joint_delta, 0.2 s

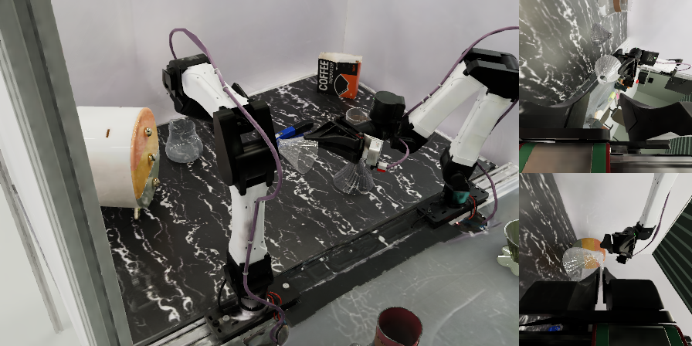R joints 49 78 20 65 -40 -84, 179 32 230, 0 100 9, 2 -9 100, 5. L joints -5 89 87 -83 55 3, 230 146 266, -1 -82 -57, -18 -56 81, 60. Camera -616 690 938, 66 -43 -62, -54 -84 0

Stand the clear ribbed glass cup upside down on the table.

R486532505592495489495 L482484483543523454501
